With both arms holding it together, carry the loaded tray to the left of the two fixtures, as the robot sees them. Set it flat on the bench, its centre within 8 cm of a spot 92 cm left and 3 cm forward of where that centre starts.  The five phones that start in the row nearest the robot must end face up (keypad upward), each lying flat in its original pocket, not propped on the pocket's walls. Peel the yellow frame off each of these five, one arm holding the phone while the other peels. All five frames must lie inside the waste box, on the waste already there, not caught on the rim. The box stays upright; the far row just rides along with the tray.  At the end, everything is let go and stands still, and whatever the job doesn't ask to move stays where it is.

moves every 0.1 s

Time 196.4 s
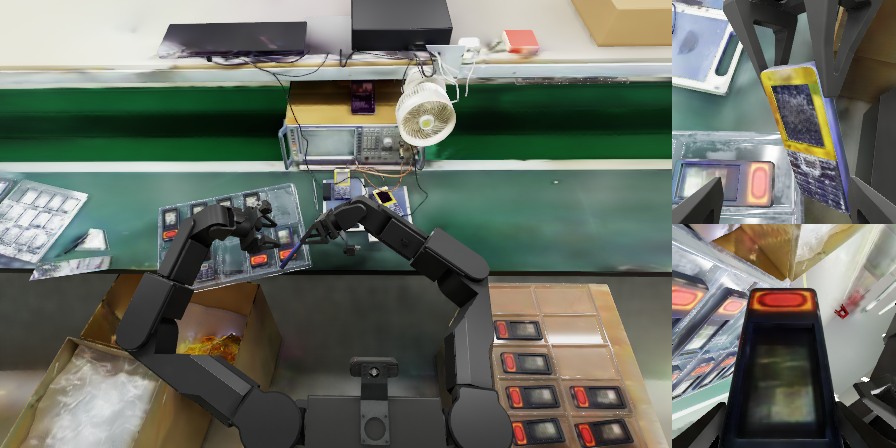C556 R472740400415547478490443418053e577727369 L455733399572567519525500403064e385718327

R501506507540479511490 L513515500500501499500
R498505506521490506490 L512511498
R492502503517490506490 L511510497
R493499497526484508490 L512507498501502499500
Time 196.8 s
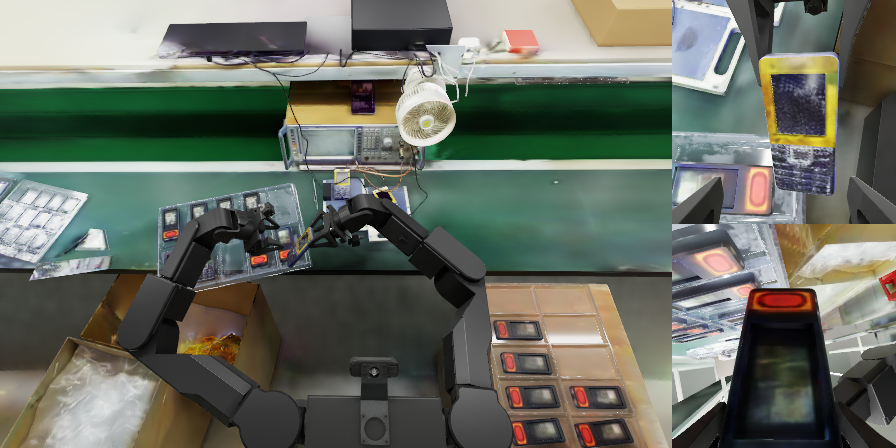C556 R474742402415549479515484402053e575729369 L456736399573566519526500403064e385719327

R492499502523487507490 L513508498
R494497502512493505490 L511507497
R494495503 L512505498
R494496499 L514505498501503499500
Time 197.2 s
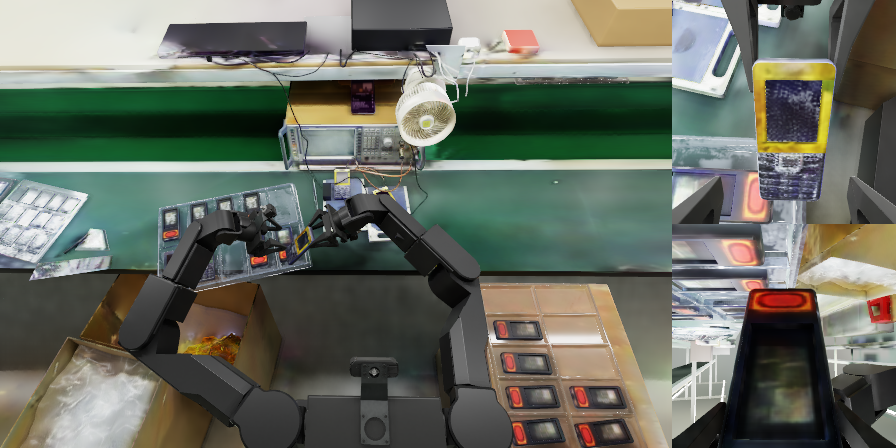C556 R473743403415548479524500403053e573729370 L458738400574565519526499403064e385720328

R494497498 L515507498501503499500
R494497498 L513507498
R494497498 L512504497
R494497497 L510502497
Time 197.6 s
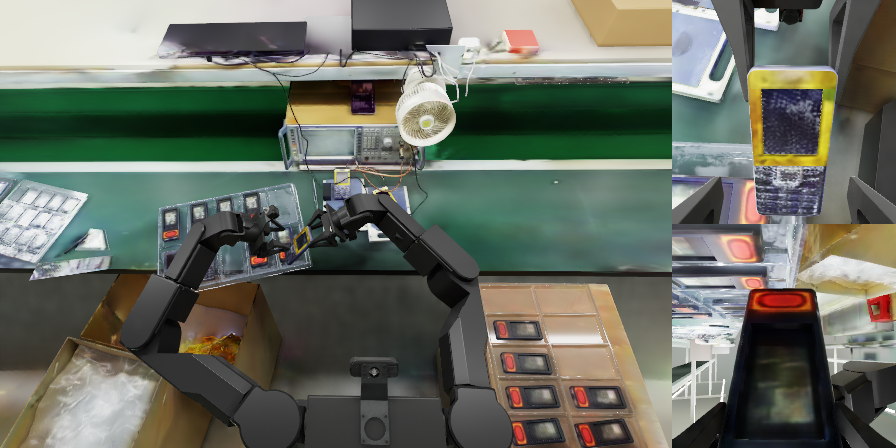C556 R472742402415548479524500403053e572729370 L459739400574564519526499403064e385721328

R497498498 L509502497
L509502497
L509502497
L509502497
